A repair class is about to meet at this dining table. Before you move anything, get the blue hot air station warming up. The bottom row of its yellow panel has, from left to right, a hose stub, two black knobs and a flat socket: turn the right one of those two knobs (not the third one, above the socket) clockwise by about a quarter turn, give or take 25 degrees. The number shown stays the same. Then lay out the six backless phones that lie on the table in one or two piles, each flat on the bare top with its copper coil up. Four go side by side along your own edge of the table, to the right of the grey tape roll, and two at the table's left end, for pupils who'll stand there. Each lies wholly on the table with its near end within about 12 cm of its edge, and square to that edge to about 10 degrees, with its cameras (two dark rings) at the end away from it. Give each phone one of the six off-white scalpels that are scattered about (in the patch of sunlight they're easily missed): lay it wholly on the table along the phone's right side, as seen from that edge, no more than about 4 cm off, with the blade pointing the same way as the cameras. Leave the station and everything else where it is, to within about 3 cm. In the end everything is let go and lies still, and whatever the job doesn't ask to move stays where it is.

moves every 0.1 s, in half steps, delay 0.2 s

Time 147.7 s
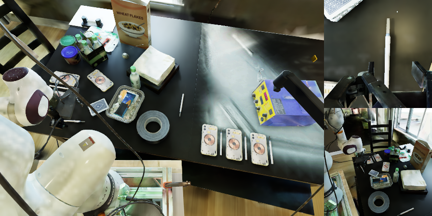C564 R394697327501600498498498400061e412532284

R496522512
R496522512
R496522512
R499518512
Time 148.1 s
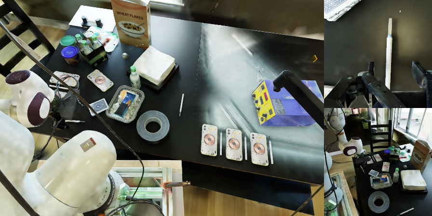C564 R393699327501600498498498400061e411534286

R499514512
R499510512
R497506510
R497504510
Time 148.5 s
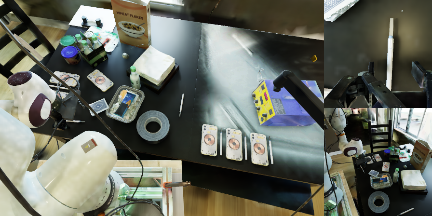C564 R393701327501600498498498400061e410535288

R497504510
R497504508
R499504504
R500504503
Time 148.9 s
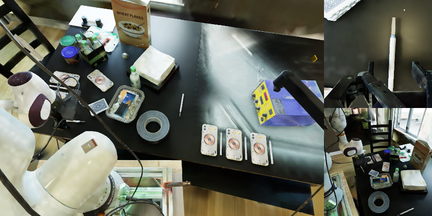C564 R393701328501600499498499400061e410536288

hold
hold
hold
hold
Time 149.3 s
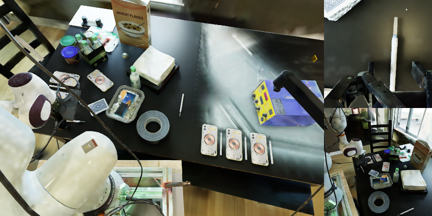C564 R393702328501600500498500400061e410536289

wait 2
R498498499499500502460
R500498500499500502460
R500498500500500500460
R502498501500500500460
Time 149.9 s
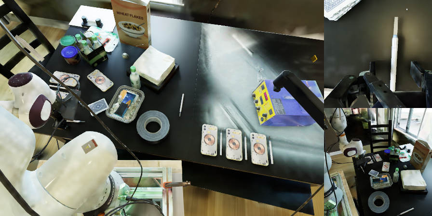C564 R393702328501600500498500400052e410536289

R500500500500500500462
R500500500500500500472
R501496498500500500482
R501496498500500500491
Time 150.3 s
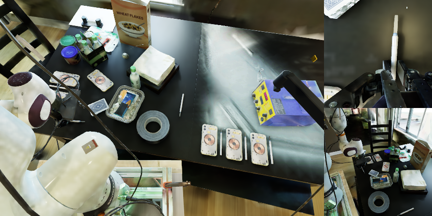C564 R392701328500600500498500400014e410536289

R501496498500500500493
R501496498500500500493
R501478498500500500493
R498458499
R465440519500504500493
R432426533497506500493
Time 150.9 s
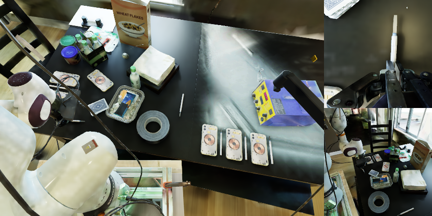C564 R393701329500600501498501400008e410536288

R391434550497512500493
R367450562497518500493
R370474564497520498493
R382496568496520495493
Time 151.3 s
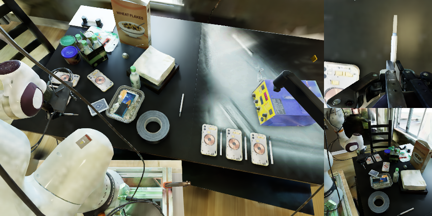C564 R383693335498600501495501400008e409533282

R419520556499516492493
R449534544500514490493
R478546526499508489493
R493548512499506489493
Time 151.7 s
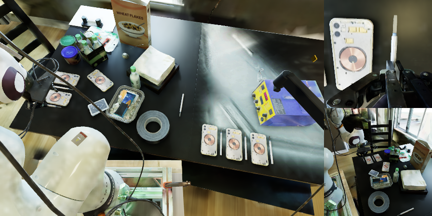C564 R365689344496600500486500401008e404536280

R498540506499504492493
R499534502499504494493
R496524499
R494518498
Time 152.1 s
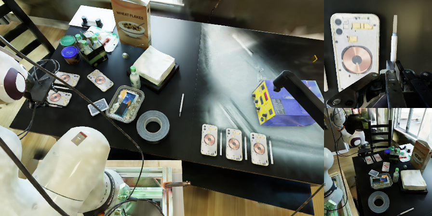C564 R364695346499600500485500401008e399541282

R493512500
R493508502
R493506502
R496506502
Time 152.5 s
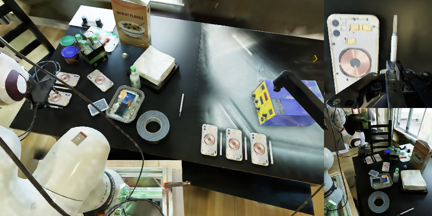C564 R364697346500600500485500401008e398542282

R496506502
R497504500
hold
hold
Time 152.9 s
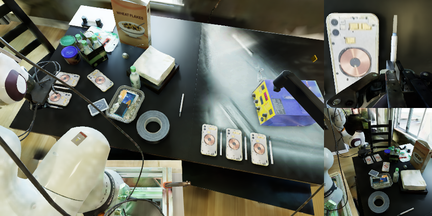C564 R364697346500600500483500401008e398543283

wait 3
R503506500
R503514500
R503520500500498500493
R503522500
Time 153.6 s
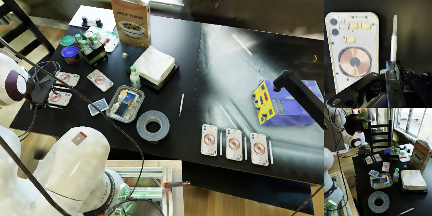C564 R363698346500600500483500402008e397544283

R502518501
R500510503
R499504502
hold
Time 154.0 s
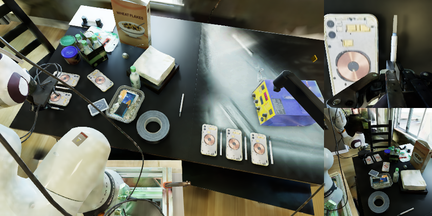C564 R364701346500600500482500402008e397545284

hold
hold
R500500500500496500514
R500500500500496500513
R500500500500498500513
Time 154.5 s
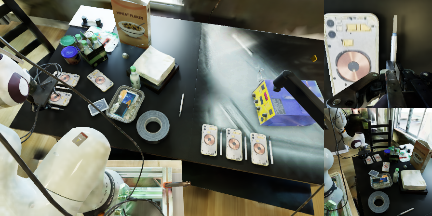C564 R364701346500600500483500402008e397545284

hold
hold
hold
hold
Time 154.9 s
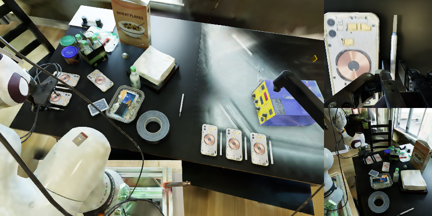C564 R364701346500600500484500401021e397545284

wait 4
R500480500
R500460500
R532444524498506499510
R561428542498512499510
R601434565496522499527
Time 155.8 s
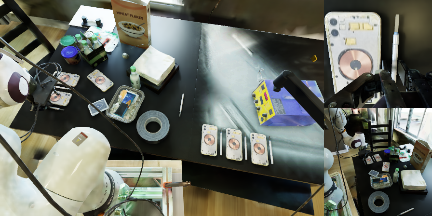C564 R364700347500600501483501401022e397545284

R630446577496528499520
R648462580494532501537
R652474581494534501528
R648480580494536501537
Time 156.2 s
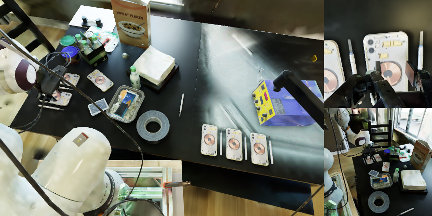C564 R379693362501600502470503405051e402542288

R638484580493536502528
R627488585495536504519
R620494590496536502511
R607504584496536502500
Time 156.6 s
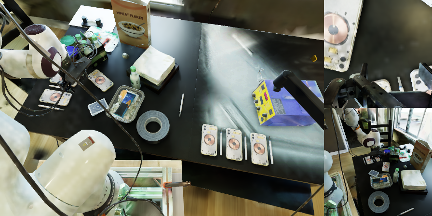C564 R400691374501600502455502411083e409542295

R593514576496534502500
R561520552496526499500
R536524535496520499500
R511518516496514499500
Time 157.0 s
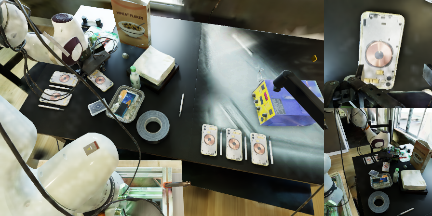C564 R418690387500600501440501420089e414544302

R498512506496510499500
R494504501497508500500
R493500500497506500500
R494498498497506500500
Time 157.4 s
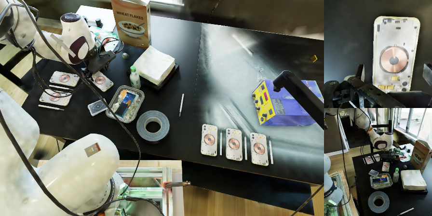C564 R422693390501600501437501423089e414547305

R495498496497506500500
R495498496
hold
hold
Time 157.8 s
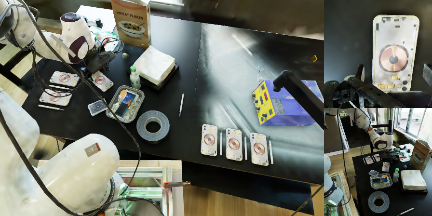C564 R421693390500600500435500424089e414548306

hold
hold
hold
R500512497
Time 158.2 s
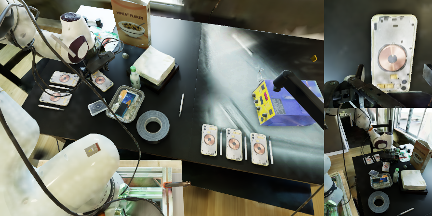C564 R420693390500600500434500425089e414548306

R499526494
R499538494
R497542498
R498540503
R498534509
R499530512
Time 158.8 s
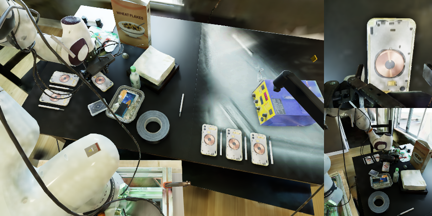C564 R420697388501600498435499424089e413550306

R499522512
R500522513
R500522513
R500522513
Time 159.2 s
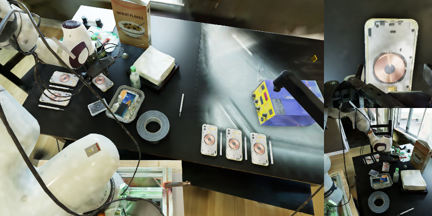C564 R420701388502600498435500424089e412552308

R500518513
R500514513
R500508513
R499506512
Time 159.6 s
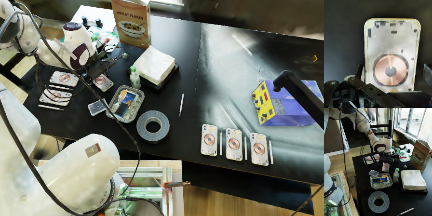C564 R420703388502600498434500425089e412554309

R501504508
R501502506
hold
hold
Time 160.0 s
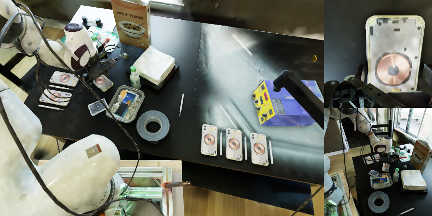C564 R420703389501600499434500425089e412554309

hold
hold
hold
hold
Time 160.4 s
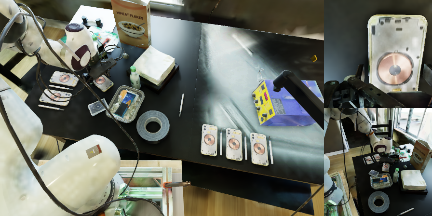C564 R420703390500600500434500425089e413554310

hold
R501500498498500499460
R501500498498500499460
R501500498498500499460
R501500498498500499460
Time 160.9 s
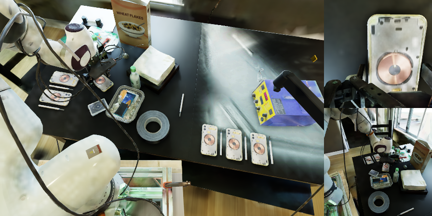C564 R420703389500600500434500425081e413554310

R501500498498500499460
R501500498498500499460
hold
hold
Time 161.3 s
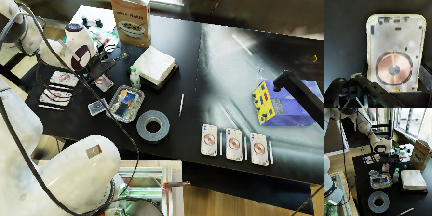C564 R420703389500600500434500425076e413554309

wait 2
R501476498
R501454498
R508396496498504499490
R512342491498510499490
R522296481497518500490
R531270466496524502490
R558272454494528505490
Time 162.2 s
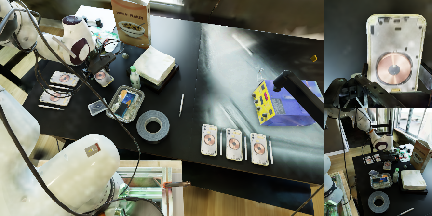C564 R422690394502600502433503426076e414547304

R580286448494532505490
R625332442494534505490
R655374440494536505490
R679428428492538504490
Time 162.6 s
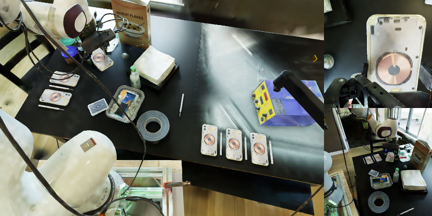C564 R431661395502600503425504434076e421533294

R688464422492540504490
R690490414492540504490
R687502411493540502490
R681510405495540504490
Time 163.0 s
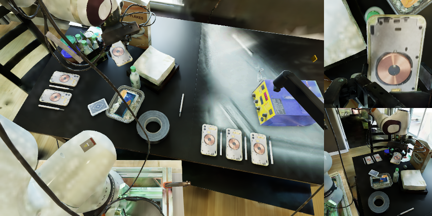C564 R459649389502600502414502449076e433525288

R678514402498538503490e572480485
R672522397500536503490
R668526392502536504490
R658534382502536504490
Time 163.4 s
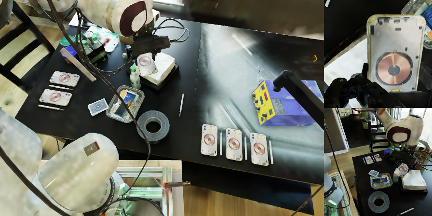C564 R489652378502600499405502468076e441523289

R648542379504536505490
R635556369502536504490
R627570363500534503490
R608590356499532502490
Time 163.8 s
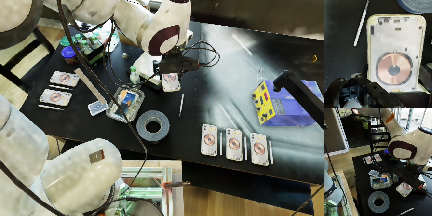C564 R516657361501600500401501487076e449523291

R594606351498530499490
R565624346498528499490
R543634342496526499490
R515634353496522499490
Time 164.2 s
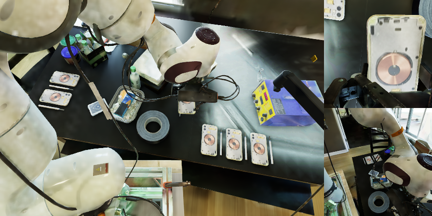C564 R533669340500600501400500504076e457527296

R497630366496518499490
R486600406498510499490
R485572438
R490550470
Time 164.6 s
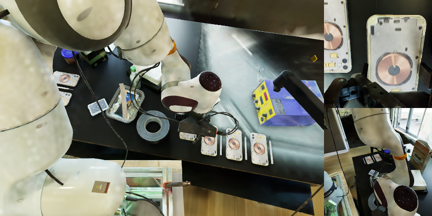C564 R536691315500600500401500516076e468535304

R496536492
R502530504
R506528505
R509522504
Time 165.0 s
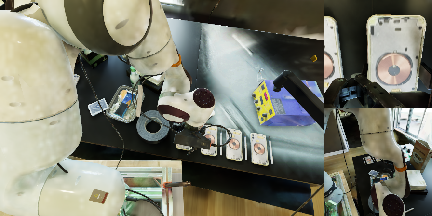C564 R534699311500600499401500517076e473539308

R509518502
R510510500
R509504502
R509500502
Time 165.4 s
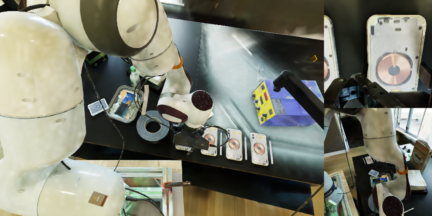C564 R534702312500600499401500516076e474542309

R508498503
R506498502
R506498502
R506498499
R504498501
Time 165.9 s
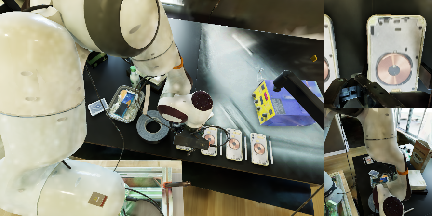C564 R534703312500600499401500516076e475543310

hold
hold
hold
hold
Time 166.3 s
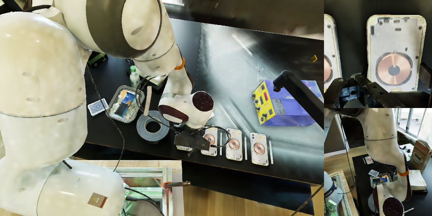C564 R535703312501600500401501517076e475543310

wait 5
R498498499500500500514
R498498499500500500513
R498498499500500500513
R497498500500500500507
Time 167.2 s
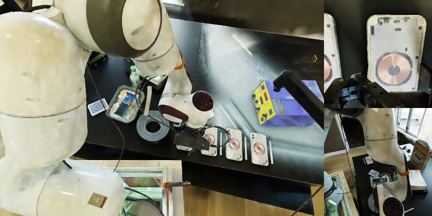C564 R535703312501600500401501517082e475543310

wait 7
R497482498
R497464498
R510428500499500502494
R523398503499502502494
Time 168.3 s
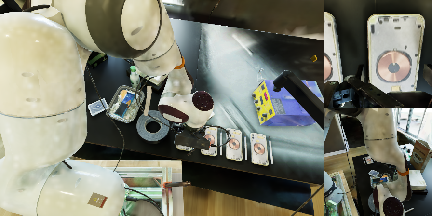C564 R535702312501600500401501517089e475542309

R508408549499504504486
R487430593501504506490
R468464627501504506483
R467490641498504503490
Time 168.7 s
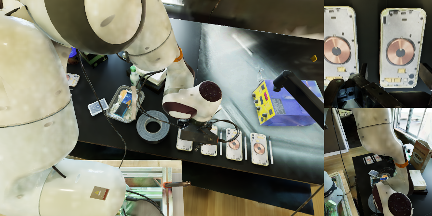C564 R540690316502600500401502516076e469536305

R476508643493504502491
R488520637492504501500
R500532618490504500500
R507540603488504499500
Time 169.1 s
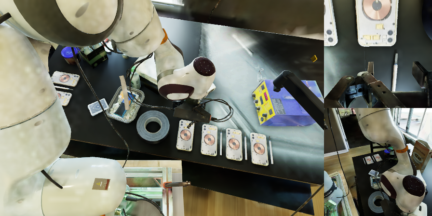C564 R532685340500600504402499518061e462535306

R512546567488504499500
R514546541488502499500
R515538517488502499500
R515530504490502500500
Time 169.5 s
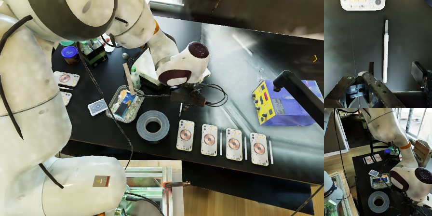C564 R531687353500600504402499519061e459540311

R513522500492502501500
R510518500492502501500
R510516500493502502500
R510516500493502502500
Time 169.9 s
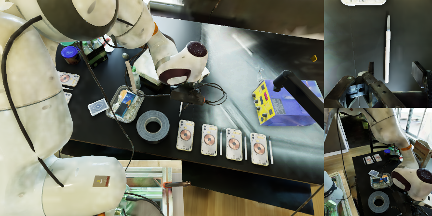C564 R532689355501600503402500519061e459543314

R512516497493502500500
R511512496
R508508496
R504502498
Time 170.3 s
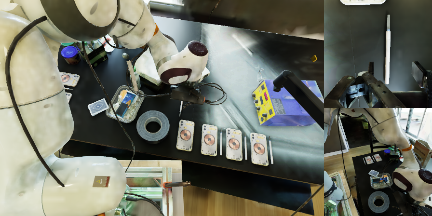C564 R532691355500600500402500520061e459544315

hold
R499494502
R497494500
R496494499
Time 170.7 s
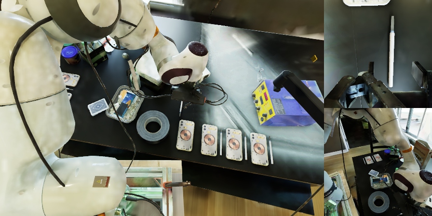C564 R533692355501600499402501520061e459546316

R496496499
R496496499
R494496501
R494496501
R494496501
R493510500
R491522498
R490534497
R492542497502498501500
R501544496
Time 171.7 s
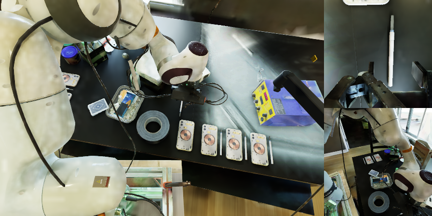C564 R533692355500600499402500520061e459546316

R508544496
R513542500
R515534504504498495500
R515534507504498495500
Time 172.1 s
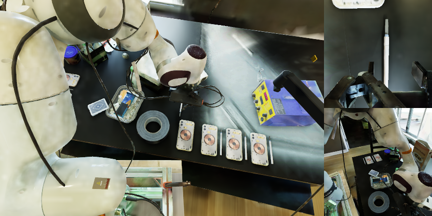C564 R530696354498600498402498520061e460547317

R514536508504498495500
R515536507504498495500
R515532507502498494500
R516528505502498494500
